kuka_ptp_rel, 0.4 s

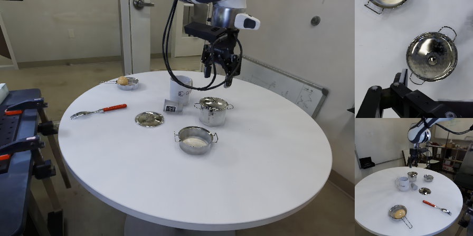R joints -4 44 -3 -85 1 129 -15, 713 -75 144, 0 0 -100, -14 99 0, 88. Camera 311 -599 393, 39 76 -52, 90 -43 6

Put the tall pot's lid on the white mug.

PTP_REL {A1 -0.44, A2 3.08, A3 0.18, A4 0.50, A5 0.37, A6 2.54, A7 -0.52}
GRIP(40.2)
